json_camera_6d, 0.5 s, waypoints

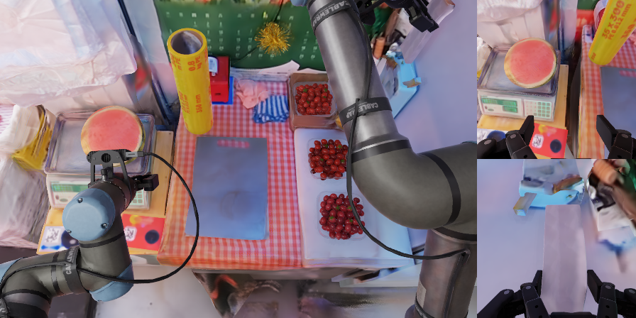R 463 -344 814, 80 24 54, -2 -90 43, 65. L -267 46 840, -7 -17 98, 100 -8 6, 84. Camera 1147, 3 -43 -90
{"right": {"position": [0.463, -0.344, 0.814], "rotation": [-0.595, 0.351, 0.723, -0.015, -0.904, 0.427], "gripper": 0.065}, "left": {"position": [-0.267, 0.046, 0.840], "rotation": [-0.066, -0.983, -0.172, 0.995, -0.078, 0.062], "gripper": 0.084}}

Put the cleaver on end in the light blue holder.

{"right": {"position": [0.467, -0.314, 0.879], "rotation": [-0.592, 0.352, 0.725, -0.016, -0.904, 0.426], "gripper": 0.024}, "left": {"position": [-0.267, 0.046, 0.840], "rotation": [-0.065, -0.983, -0.172, 0.995, -0.077, 0.062], "gripper": 0.085}}
